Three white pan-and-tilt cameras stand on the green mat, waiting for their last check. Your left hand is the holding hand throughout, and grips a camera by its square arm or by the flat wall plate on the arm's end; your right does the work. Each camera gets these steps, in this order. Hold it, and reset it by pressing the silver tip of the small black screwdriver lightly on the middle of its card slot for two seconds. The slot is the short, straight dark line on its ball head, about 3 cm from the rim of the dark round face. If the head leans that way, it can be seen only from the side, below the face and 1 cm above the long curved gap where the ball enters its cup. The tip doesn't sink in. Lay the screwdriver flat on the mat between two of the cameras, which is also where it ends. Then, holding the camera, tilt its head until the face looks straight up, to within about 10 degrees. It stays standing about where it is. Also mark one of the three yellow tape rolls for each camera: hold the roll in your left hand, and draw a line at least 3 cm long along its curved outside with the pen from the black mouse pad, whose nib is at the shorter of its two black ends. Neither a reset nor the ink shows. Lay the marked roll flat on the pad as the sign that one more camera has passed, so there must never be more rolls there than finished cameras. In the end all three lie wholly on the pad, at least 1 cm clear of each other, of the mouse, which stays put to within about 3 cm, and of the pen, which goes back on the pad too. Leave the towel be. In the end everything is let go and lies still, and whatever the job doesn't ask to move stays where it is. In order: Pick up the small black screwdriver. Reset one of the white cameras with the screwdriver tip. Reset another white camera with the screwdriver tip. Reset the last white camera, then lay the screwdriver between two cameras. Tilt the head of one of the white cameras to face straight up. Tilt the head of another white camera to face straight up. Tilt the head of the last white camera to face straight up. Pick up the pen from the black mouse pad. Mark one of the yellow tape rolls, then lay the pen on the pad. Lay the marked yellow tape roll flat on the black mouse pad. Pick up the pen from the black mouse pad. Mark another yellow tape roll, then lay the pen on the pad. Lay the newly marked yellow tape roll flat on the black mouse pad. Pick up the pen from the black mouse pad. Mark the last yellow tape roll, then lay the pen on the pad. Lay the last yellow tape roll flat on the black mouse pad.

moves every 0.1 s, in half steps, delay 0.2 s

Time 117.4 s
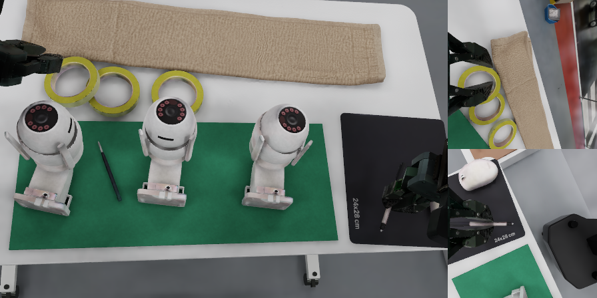C568 R606700297494600492407498538009e624589241 L444694364536574556590487459033e412639248

L494516501499496494500
L497512500
L494512501499498494500
L496514502499498494500
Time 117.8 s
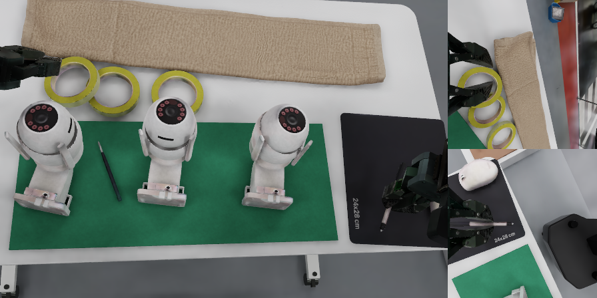C568 R606700297494600492407498538009e624589241 L442698364538573557591484461033e413639248

L494514501499496494500
L497508500
L497504500
L498500499
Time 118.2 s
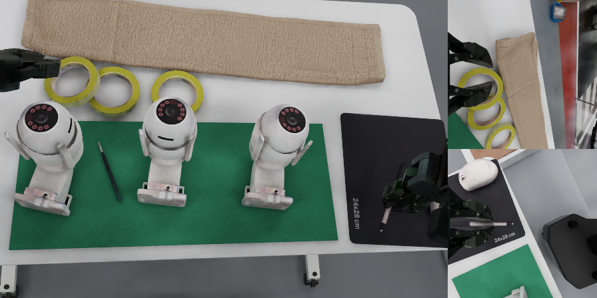C568 R606700297494600492407498538009e624589241 L442700364539572557591481463033e413640247

L500500500
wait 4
L497508500
L494516501500500497500
L494526498
L496530499
